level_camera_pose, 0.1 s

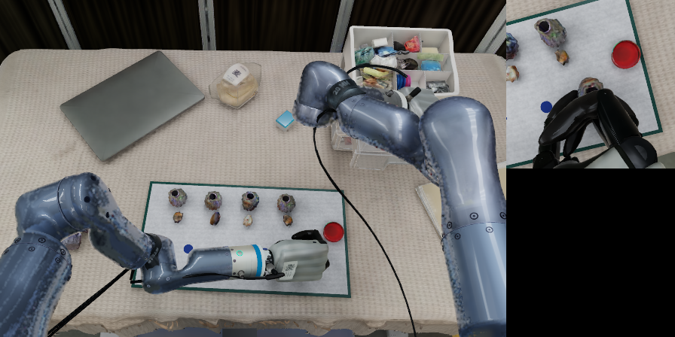R 296 690 487, -15 90 41, 93 0 36, 36, tips -17 95 116, -31 128 135, -30 80 81, -46 82 72, -61 84 62. L 115 831 285, 9 91 41, 96 3 -29, 33, tips 22 97 113, 42 128 131, 35 83 74, 52 79 71, 66 78 58. Camera 871, 1 87 49, 100 -1 0
R574673372485590541593500536036t500500500i500500500m500500500r500500500l500500500 L529708321509591541596503471033t500500500i500500500m500500500r500500500l500500500

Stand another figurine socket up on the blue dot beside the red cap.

R574673372485590541593500536041 L529708321510591541596503471000t500500501
